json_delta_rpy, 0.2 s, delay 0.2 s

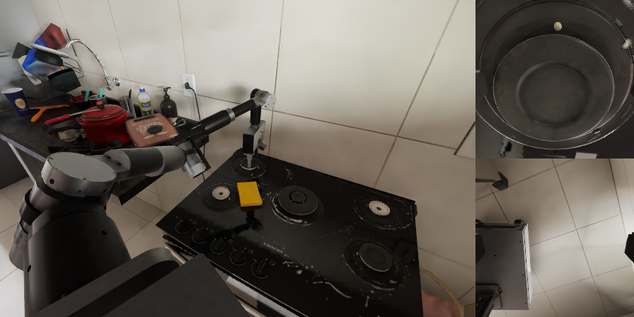R 463 -415 104, 4 1 -100, 1 -100 -1, 82. L 692 668 50, -1 0 -100, -88 -48 1, 82. Base. Head 51 34. Camera 112 57 623, 52 64 -56, 78 -63 1

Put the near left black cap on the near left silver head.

{"left": {"position": {"x": -25.9, "y": 36.1, "z": 30.1}, "rotation": {"roll": -0.1, "pitch": -2.0, "yaw": 9.7}}}
